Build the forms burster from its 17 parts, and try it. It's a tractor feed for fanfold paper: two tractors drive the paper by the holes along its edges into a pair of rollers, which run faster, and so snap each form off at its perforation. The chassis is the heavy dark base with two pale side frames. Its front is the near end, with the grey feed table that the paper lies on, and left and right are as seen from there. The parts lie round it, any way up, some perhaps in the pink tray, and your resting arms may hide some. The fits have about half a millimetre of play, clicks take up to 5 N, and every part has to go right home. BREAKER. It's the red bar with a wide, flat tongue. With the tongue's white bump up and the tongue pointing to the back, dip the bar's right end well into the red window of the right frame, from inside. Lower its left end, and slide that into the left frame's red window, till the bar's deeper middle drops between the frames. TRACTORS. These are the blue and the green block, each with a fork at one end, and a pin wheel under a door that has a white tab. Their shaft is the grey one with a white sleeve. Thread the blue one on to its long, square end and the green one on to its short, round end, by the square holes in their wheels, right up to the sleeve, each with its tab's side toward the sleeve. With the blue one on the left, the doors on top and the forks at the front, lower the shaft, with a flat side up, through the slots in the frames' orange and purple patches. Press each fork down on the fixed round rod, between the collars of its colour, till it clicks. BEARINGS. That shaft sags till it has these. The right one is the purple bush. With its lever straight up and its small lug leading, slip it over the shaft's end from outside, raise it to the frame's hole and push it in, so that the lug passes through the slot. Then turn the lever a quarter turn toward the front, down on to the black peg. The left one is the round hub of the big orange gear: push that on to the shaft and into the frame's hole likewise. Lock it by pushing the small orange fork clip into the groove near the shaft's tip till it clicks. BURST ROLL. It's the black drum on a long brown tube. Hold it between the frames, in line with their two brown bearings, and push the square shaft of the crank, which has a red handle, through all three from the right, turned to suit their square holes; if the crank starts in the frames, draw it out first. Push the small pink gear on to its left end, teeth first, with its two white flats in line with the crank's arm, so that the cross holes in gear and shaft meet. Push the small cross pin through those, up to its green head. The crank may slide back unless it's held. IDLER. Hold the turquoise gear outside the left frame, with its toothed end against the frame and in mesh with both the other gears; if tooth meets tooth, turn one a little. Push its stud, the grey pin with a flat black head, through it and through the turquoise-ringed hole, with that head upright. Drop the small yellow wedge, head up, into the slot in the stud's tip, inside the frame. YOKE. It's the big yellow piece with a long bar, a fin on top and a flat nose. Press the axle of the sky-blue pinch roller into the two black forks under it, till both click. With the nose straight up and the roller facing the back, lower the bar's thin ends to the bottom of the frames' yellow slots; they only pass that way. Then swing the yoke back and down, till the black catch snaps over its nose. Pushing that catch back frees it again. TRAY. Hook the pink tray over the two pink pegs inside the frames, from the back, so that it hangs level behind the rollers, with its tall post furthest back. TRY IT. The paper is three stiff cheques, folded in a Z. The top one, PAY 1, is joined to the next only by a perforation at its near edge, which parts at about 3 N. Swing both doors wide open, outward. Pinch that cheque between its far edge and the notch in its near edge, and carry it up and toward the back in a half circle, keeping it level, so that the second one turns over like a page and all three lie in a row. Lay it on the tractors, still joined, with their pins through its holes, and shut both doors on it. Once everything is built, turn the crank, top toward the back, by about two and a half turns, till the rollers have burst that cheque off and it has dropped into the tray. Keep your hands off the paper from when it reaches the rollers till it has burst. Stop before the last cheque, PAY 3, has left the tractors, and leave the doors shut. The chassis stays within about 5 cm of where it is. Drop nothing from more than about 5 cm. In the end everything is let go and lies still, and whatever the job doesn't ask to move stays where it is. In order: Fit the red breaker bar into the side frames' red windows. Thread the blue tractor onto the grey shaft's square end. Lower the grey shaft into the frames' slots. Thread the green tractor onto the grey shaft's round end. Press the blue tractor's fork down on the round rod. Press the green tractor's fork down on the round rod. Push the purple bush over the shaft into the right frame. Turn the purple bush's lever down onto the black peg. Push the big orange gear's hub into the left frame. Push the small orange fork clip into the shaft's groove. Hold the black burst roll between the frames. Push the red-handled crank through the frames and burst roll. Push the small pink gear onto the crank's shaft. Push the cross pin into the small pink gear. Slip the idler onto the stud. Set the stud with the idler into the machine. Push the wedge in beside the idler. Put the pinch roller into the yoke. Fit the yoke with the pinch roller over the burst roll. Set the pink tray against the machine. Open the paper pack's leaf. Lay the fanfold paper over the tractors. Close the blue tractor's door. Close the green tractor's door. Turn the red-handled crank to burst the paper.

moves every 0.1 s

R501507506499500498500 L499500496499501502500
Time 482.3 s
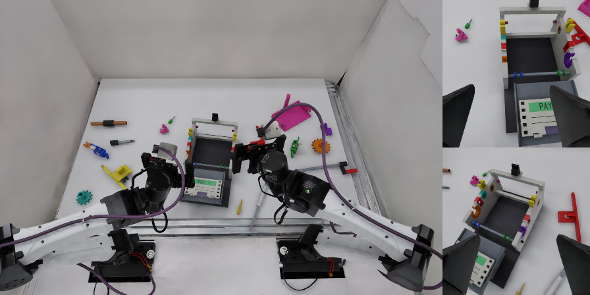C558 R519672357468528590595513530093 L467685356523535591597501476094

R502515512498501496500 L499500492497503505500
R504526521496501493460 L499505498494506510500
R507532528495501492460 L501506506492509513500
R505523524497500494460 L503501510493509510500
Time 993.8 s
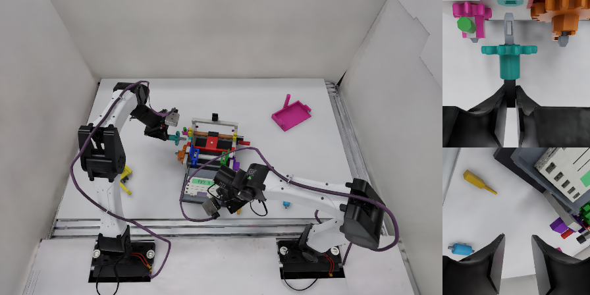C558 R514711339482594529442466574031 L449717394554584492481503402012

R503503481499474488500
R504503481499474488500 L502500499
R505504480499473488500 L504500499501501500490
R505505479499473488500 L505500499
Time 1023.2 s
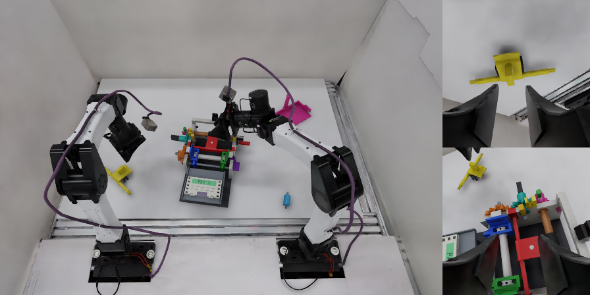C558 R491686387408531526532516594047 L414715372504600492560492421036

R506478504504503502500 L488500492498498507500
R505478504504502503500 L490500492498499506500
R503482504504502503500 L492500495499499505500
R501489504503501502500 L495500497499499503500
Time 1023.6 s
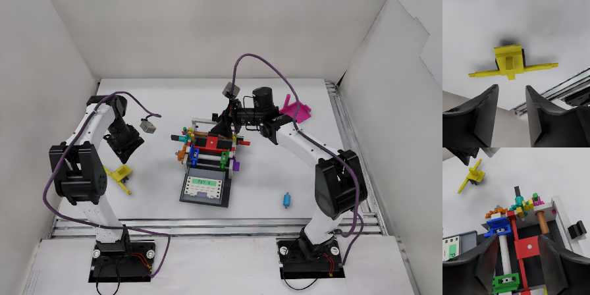C558 R492682388409529528534515593047 L411715370499600491561494421036

R499496503 L498500499
R498498502
R498499502
R498500502
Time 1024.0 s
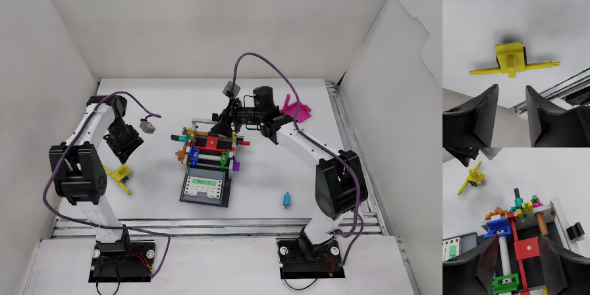C558 R493681388408528529534514593047 L410714370497600491562495422036

R498500501
hold
R499502500
R499503500
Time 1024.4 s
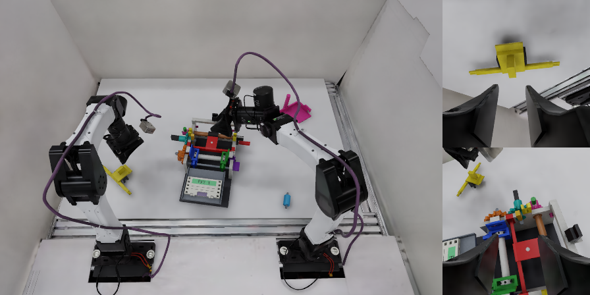C558 R492680389408527530534513593047 L410714370497600491562495422036

R499503500
R499503500
R499503500
R499503500
R499503500
R499503500
R499503500
R499503500
R500502499
hold
R508504496494505497500 L493509494499496504500
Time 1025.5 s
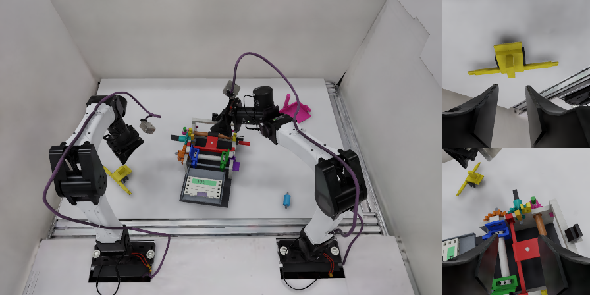C558 R492681389409528530534513593047 L411714369498600491562494422036

R516507493488510495500 L486517488499491507500
R525511489483515492500 L486517488499491507500
R531512484481518491500 L488512493500493507500
R536513480480520491500 L492502502504496505500
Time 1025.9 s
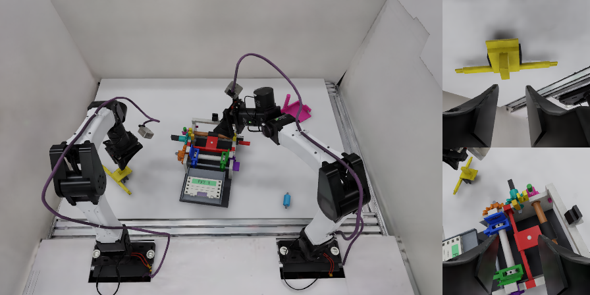C558 R496682388414536536545521587047 L409719366495599486568493427036

R540519479479521490500 L494500504504498504500
R542527477477522489500 L495500502503499504500
R543532477476523488500 L495500501503500503500
R545534474476523488500 L496499501502500503500
